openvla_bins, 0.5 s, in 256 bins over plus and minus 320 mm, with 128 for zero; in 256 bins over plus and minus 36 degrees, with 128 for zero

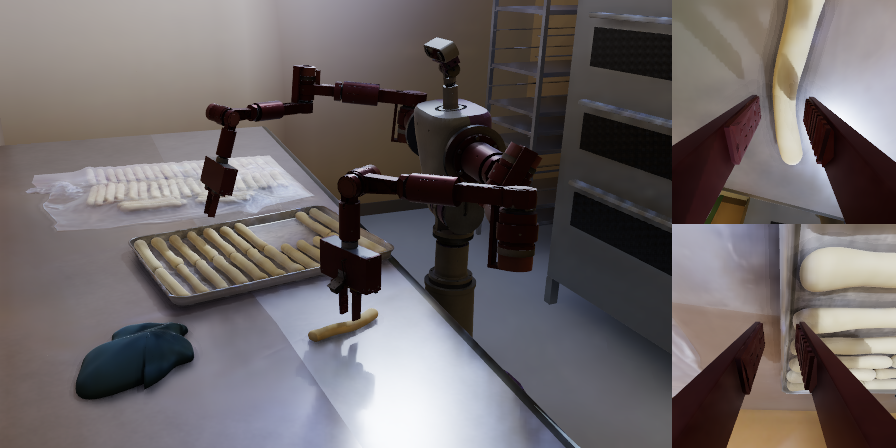R -392 -39 2149, -26 95 19, 51 30 -81, 25. L 32 198 1571, 1 94 34, -63 -26 74, 35. Base. Camera 777, 0 -94 -34

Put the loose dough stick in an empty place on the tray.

128 126 127 128 128 128 67 127 130 128 129 132 132 99 128 128 128
